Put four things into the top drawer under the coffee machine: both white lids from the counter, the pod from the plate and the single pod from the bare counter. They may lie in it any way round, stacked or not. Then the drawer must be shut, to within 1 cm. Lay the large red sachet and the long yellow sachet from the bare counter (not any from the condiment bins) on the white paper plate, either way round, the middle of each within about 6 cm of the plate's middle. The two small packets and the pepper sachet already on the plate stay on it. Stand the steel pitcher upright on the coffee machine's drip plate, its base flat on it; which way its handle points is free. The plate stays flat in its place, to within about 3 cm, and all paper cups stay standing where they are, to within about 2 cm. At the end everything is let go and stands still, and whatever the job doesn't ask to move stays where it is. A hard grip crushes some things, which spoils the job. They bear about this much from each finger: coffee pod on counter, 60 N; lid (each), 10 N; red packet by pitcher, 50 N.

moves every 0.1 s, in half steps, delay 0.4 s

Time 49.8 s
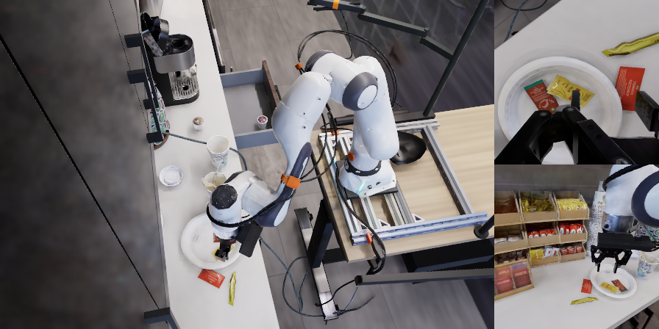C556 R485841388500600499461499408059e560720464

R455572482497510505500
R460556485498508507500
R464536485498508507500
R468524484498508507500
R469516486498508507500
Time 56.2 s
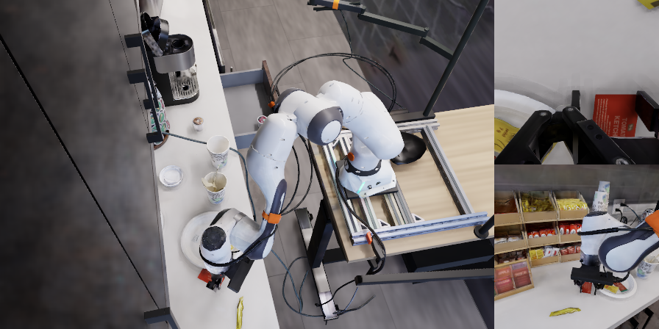C556 R479872380500600500455501410059e543741454

R500562500501502498464
R504562501503500495474e477544486
R504562499503500495484
R506562498501500496494
R505560496
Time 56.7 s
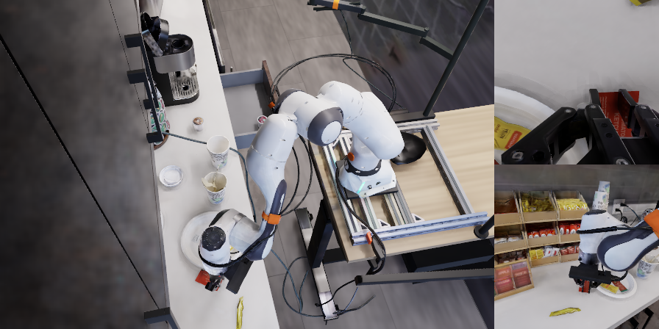C556 R477871378499600499456499410011e543741453

R505560496
R505560496
R505560496
R505560496
R505560496
R505560496
R505560496
R505560496
R505560496
R505560496
R500500500500500500500
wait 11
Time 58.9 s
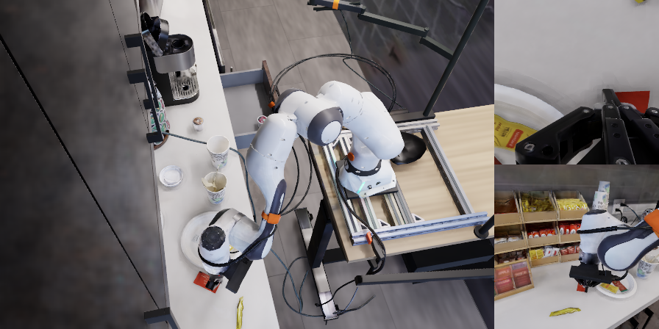C556 R477871379499600499456499410000e543741454

R493480498
R486460496
R466438491501494498500
R446420487501490498500
R446444487501486498540
R454478486501488496540
R473512487500490494540
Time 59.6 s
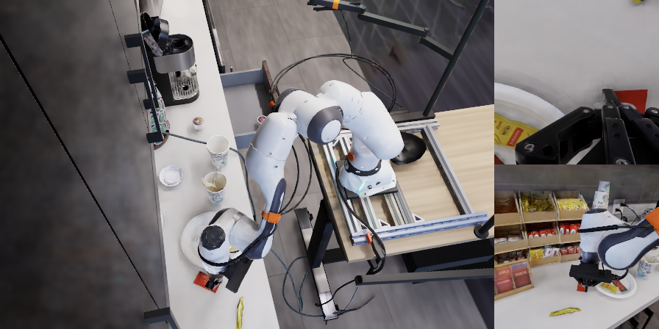C556 R476868378499600499455499411000e543741454

R485536486498492494540
R491536484496494495540
R491528484497494497531
R487516485497494497522
R485508484498494499513
